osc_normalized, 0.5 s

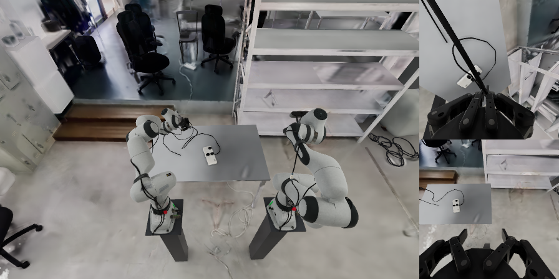R 341 -464 1460, 46 -1 -89, -1 -100 0, 89. L 767 256 1110, 31 -48 -82, 81 -32 50, 8. Camera -555 103 2431, 66 -2 -75, -3 -100 0

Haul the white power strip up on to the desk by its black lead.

[0.000, 0.000, 0.000, 0.000, 0.000, 0.000, -0.99, -0.094, 0.110, -0.355, 0.005, 0.013, -0.054, 1.00]
